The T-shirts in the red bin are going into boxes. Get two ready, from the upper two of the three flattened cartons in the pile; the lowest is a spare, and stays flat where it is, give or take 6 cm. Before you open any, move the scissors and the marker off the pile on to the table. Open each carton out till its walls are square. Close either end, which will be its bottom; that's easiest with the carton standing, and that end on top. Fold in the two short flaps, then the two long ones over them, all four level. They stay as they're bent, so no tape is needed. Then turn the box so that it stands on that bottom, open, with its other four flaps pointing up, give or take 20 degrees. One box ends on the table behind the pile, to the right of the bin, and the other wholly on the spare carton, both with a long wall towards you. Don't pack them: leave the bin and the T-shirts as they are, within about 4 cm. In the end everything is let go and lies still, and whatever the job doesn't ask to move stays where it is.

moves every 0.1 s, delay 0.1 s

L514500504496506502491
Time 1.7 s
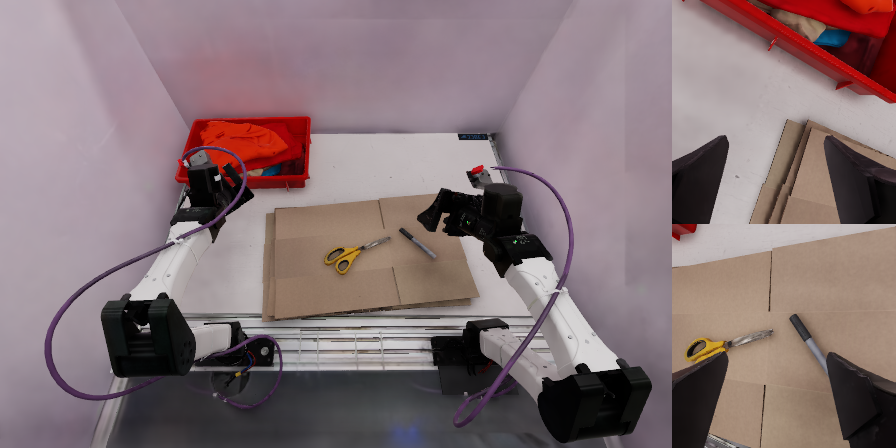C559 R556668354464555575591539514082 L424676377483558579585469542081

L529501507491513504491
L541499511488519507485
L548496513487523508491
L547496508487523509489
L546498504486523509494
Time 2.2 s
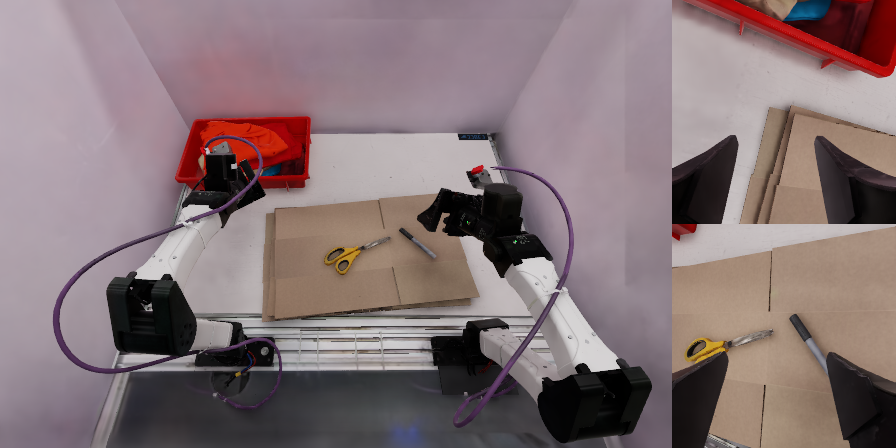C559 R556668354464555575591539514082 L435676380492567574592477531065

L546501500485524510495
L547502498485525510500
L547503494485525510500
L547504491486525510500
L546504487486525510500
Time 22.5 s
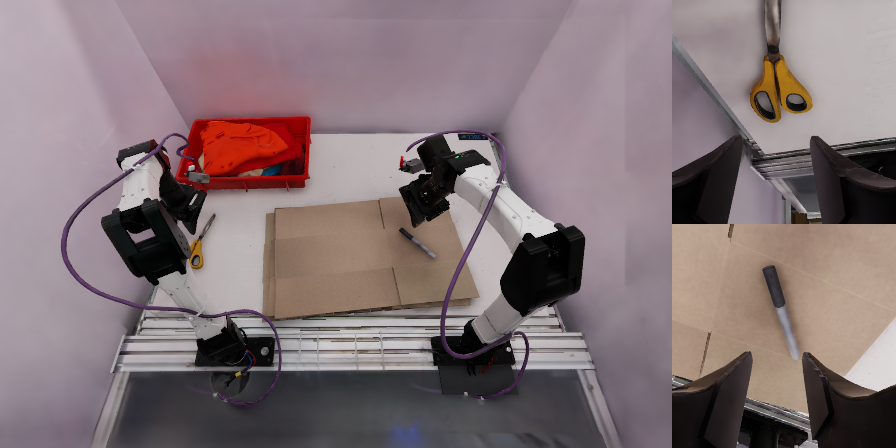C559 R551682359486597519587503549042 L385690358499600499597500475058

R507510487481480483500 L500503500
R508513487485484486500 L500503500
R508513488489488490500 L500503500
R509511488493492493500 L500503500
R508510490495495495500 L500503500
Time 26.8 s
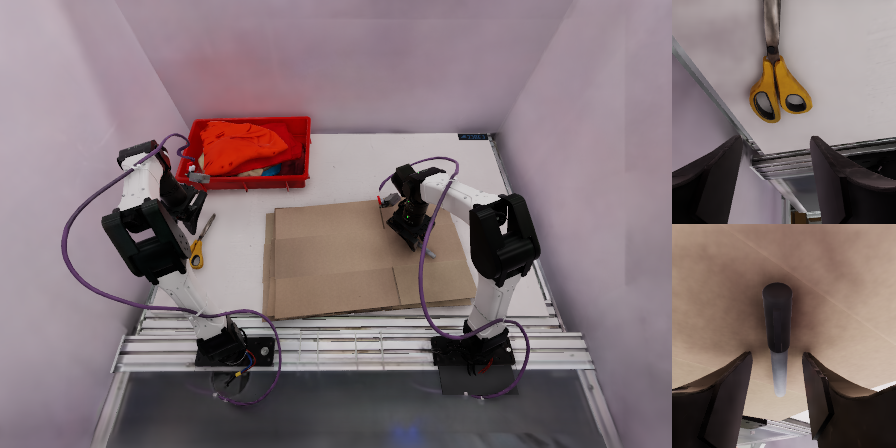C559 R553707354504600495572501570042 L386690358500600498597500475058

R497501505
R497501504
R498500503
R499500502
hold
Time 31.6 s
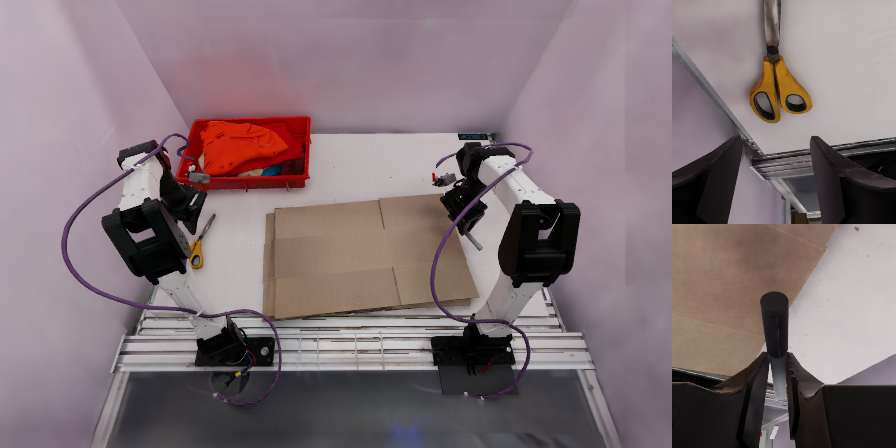C559 R587694357502600495588501548014 L386690358499600498597500475058

R547496505502508500490
R547496507502508500490
R547498507500507500490
R546502505499507501490
R546504504498507501490
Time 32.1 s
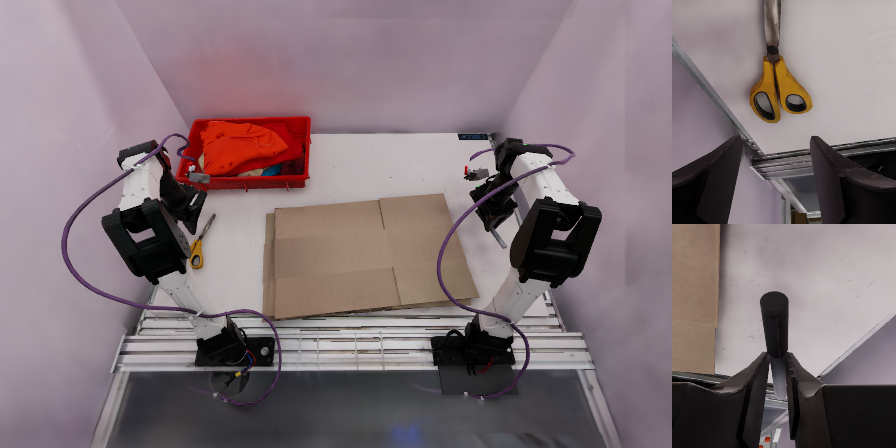C559 R606692359502600498593499536014 L386690358499600498597500475058

R543504502499507501490
R536516502499506501490
R528526501499504501490
R518525502
R510530503
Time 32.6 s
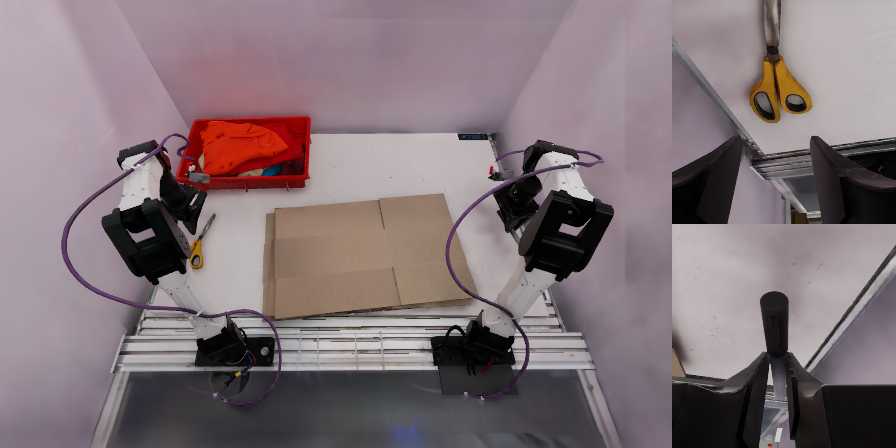C559 R619696359501600497596500527014 L386690358499600498597500475058

R505531502
R502532501
R502528502
R503525502
R503521503
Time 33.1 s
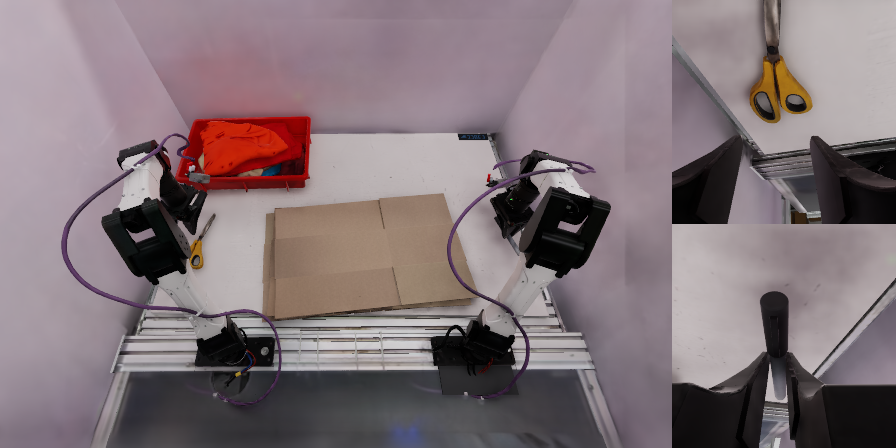C559 R620705359501600496596500527014 L386690358499600498597500475058

R502520502
R502517501
R501517500
R501517499
R501518499
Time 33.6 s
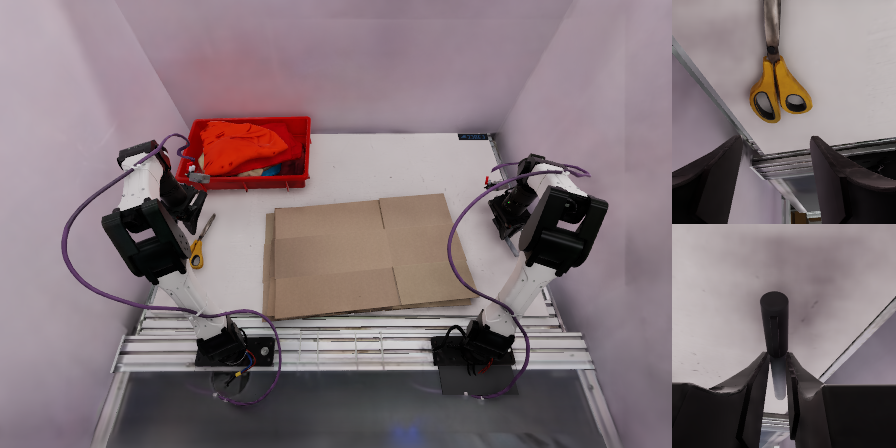C559 R620708360501600497596499527014 L386690358499600498597500475058

R501517498
R501514499499500501529
R501511499499500501529
R501509499499500501526
R501509498
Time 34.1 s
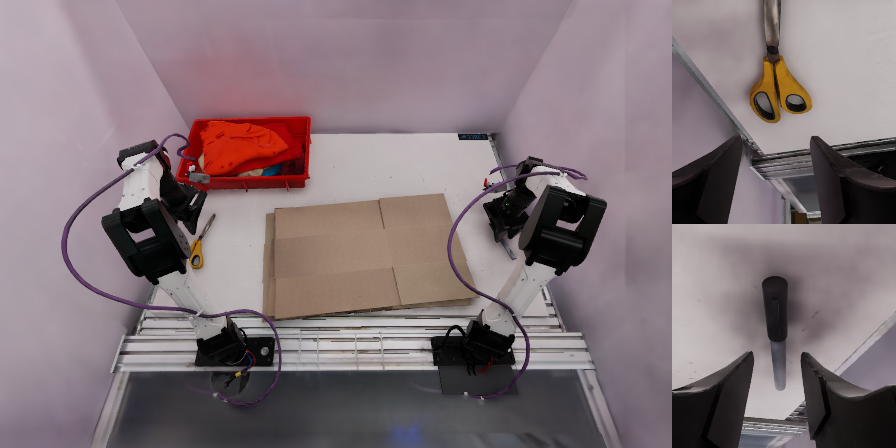C559 R620710360501600497596499527042 L386690358499600498597500475058

R501509498
R500508498
R500505498
R500502499
hold
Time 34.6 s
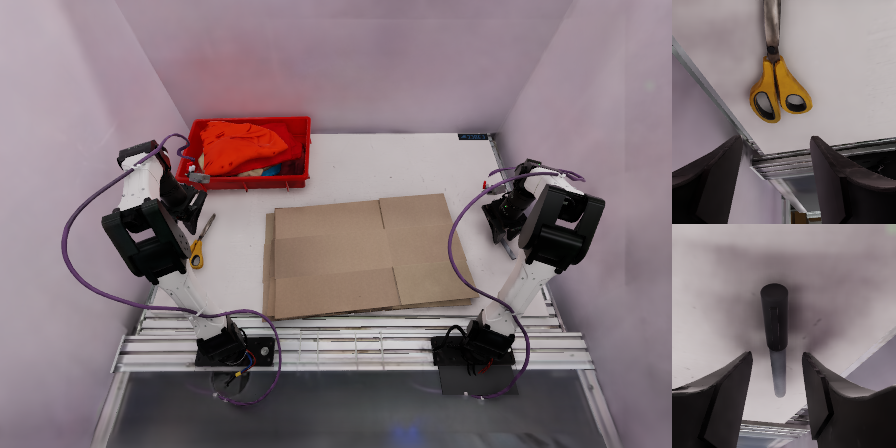C559 R620712359501600496596500527042 L386690358499600498597500475058

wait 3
R500487499 L514500504500504503493
R500475499 L528500507501509506493
R500463500 L541499511501512509495
R501462502 L534493511503510508500
R500456503503499499500 L530486513506508510493
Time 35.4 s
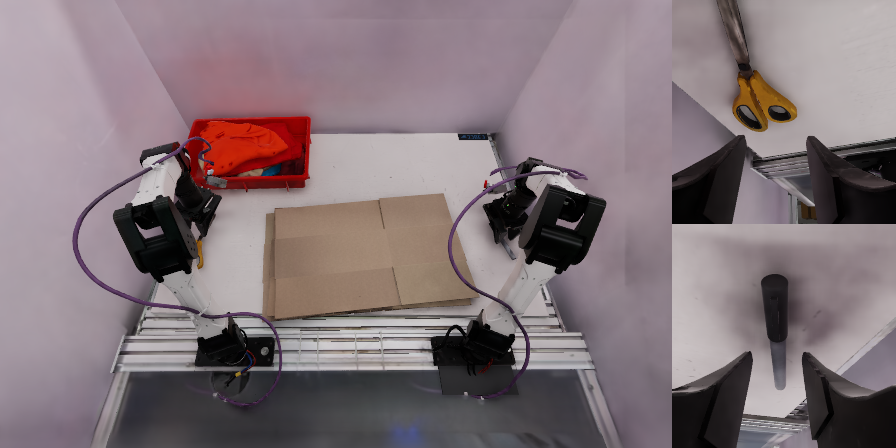C559 R621709360500600495596501527042 L397694360495600494593502462052

R497452501503499499500 L528485512507508510493
R496444501503498499500 L533487510506509512494
R496448503504499499500 L528488509505508509500
R485457506506495500481 L530489509506508509500
R473467508508491501481 L529489507507507510500
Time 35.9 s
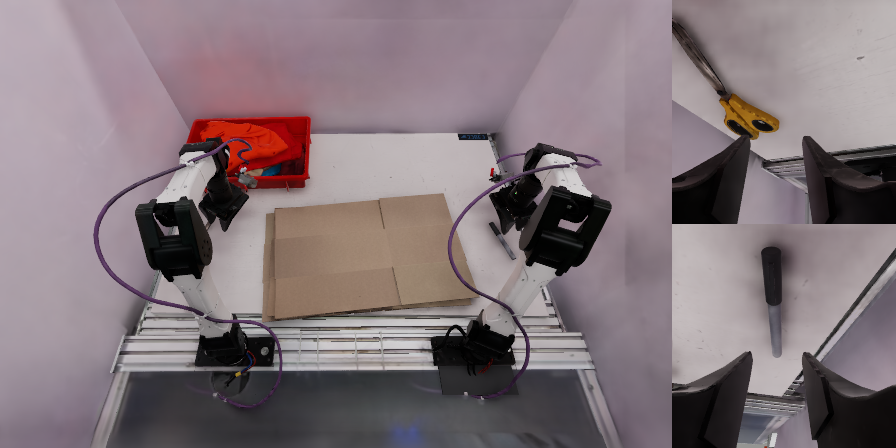C559 R621698361501600497596500528037 L411693364486599498585512449045

R465471512510488503486 L534488506507508511500
R467475512510488503500 L529487506507507509500
R466480513510488504486 L531487505509508509495
R465486512510488504486 L529488501510507509495
R461488515512486504490 L533487499510509510500
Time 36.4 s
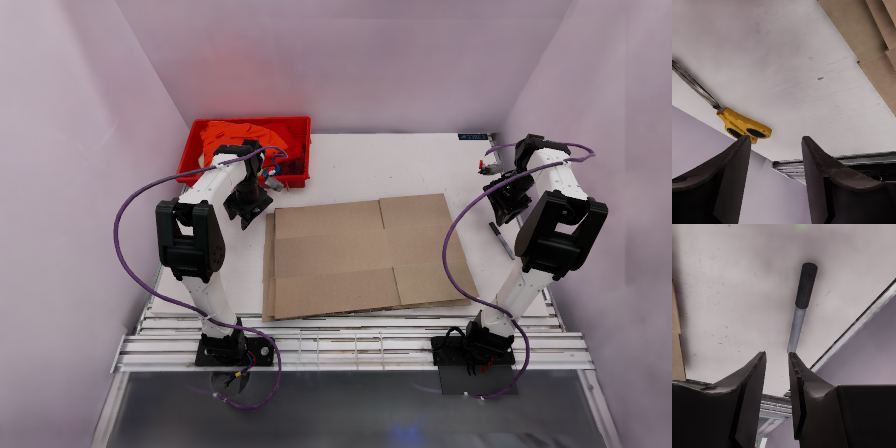C559 R611693364498600502592501540009 L423693364475597504576522439041

R467488515512488503500 L529486502510507507500
R466485517514488504500 L530487502511508507500
R467485518515488504500 L529488500511507507500
R462486518515486505500 L534488498512509509500
R468486516513488504500 L529487500511507506500
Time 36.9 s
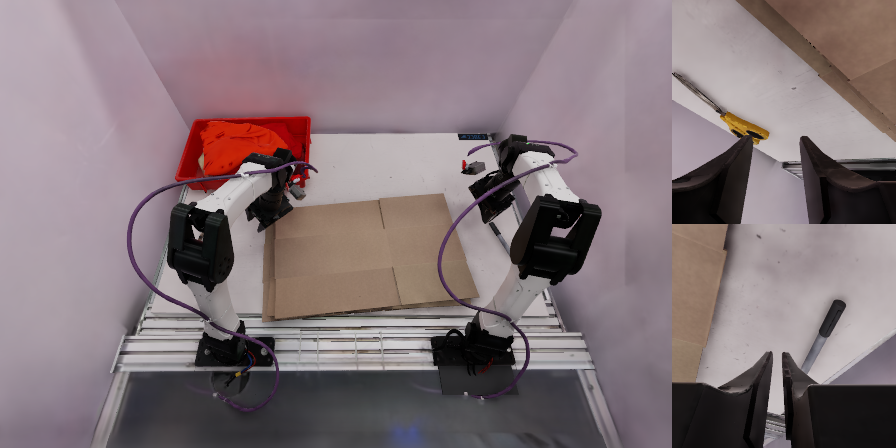C559 R601694366494599509586501551008 L436693363469594513565531430041

R464486516514487504491 L529487498512508506500
R464486514514487505491 L527487495513507505500
R459487513515486505500 L532487492515509506500
R466485513513488505500 L528487495513507504500
R464485513514488505500 L528486494514507503500
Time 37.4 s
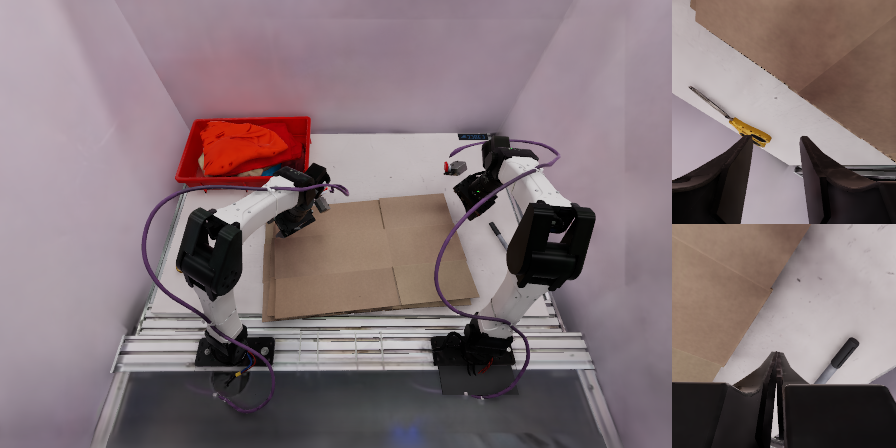C559 R589694369488598517577499564000 L451693359465590526550541424041

R464485512515487506500 L527487493515507502500
R458486510515485507500 L531487489516509503500
R465484510514488506500 L526486492514507502500
R463483511514487507500 L527486491515507500500
R462485509514487507500 L526487490516507500500
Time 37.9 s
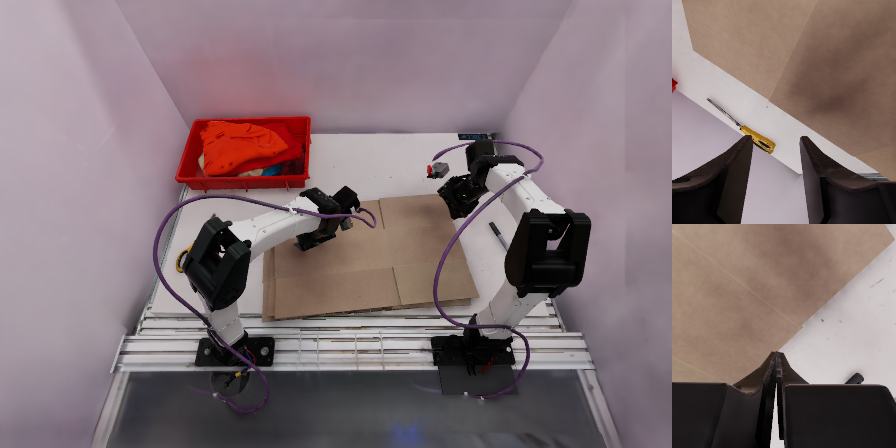C559 R577694370480595524566496575000 L465693353467585541535551422041

R457486506515484508500 L529487485517509501500
R451485504516483508500 L536486480518512499500
R450483504516482509500 L536486478518512498500
R452482504517483509500 L531485479518510496500
R453482503516482510500 L530484478518510495500
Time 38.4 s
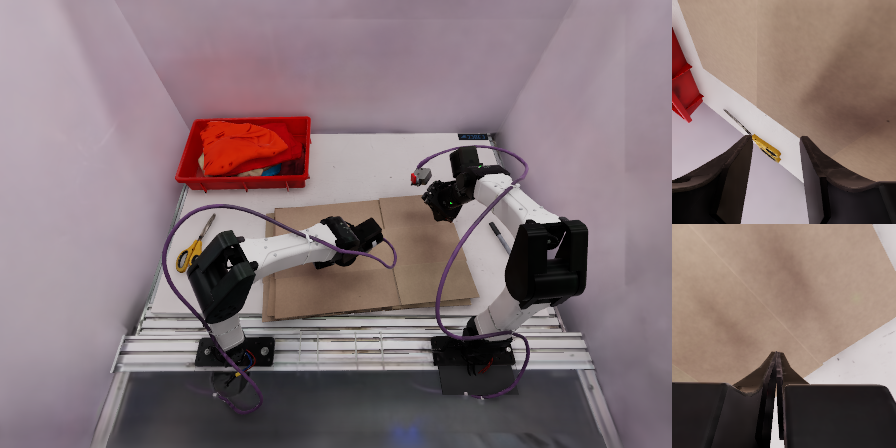C559 R565694369470591528554492584000 L476693344473579555521561423041

R453483500516482510500 L529484477519510494500
R453482499516482510500 L528485476518510494500
R452482497516482511500 L527485474518510492500
R451482495516481511500 L526485473518511491500
R453482495515482511500 L524485473517510490500
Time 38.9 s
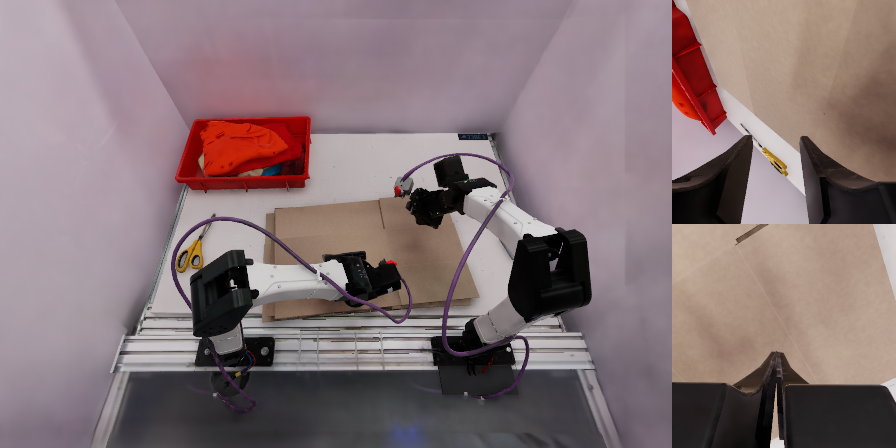C559 R550694365457585530536486592000 L488693330488570571506572431041

R453481492515482512500 L522484471517511489500
R453481489515481512500 L522483470516511487500
R456481489515482512500 L518484471515510487500
R456480487515481513500 L518483469515510486500
R456480485515481513500 L517484468515510485500
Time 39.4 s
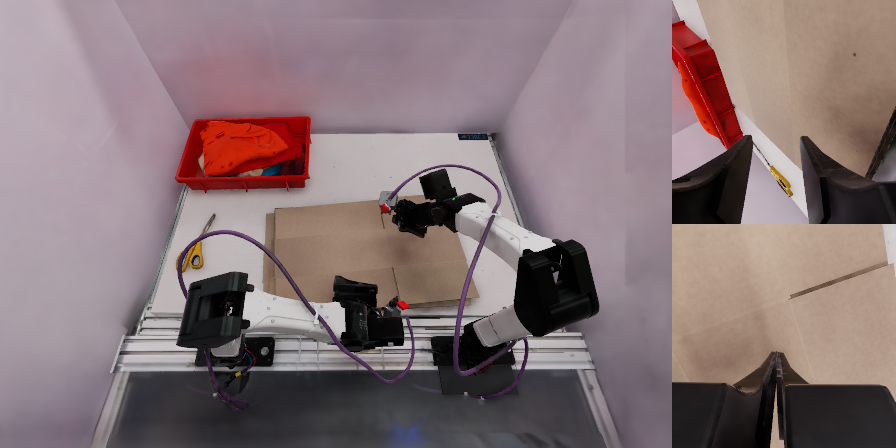C559 R537695359444578528519479596000 L496692315508560579499580440041

R458480485514482513500 L515484470514510485500
R456480480515480514500 L515492470513510485500
R454479478515479515500 L515498471512510484500
R460480480514482513500 L514499478511507485500
R461488481513482513500 L511511489508503488500
